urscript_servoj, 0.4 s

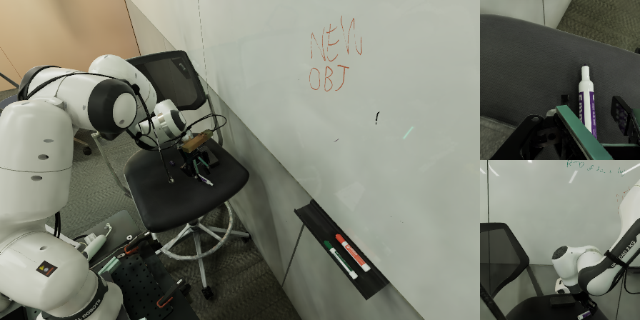R joints 28 37 6 -109 -43 123 -40, 517 223 8, 11 -53 -84, -97 -24 3, 45. Camera 191 -412 812, 45 54 -71, 77 -64 0
servoj([0.4945, 0.6528, 0.1024, -1.8995, -0.7443, 2.1496, -0.6907])
rq_move(120)

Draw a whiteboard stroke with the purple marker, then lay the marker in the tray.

servoj([0.4891, 0.6831, 0.0855, -1.9015, -0.7612, 2.1981, -0.6642])
rq_move(122)
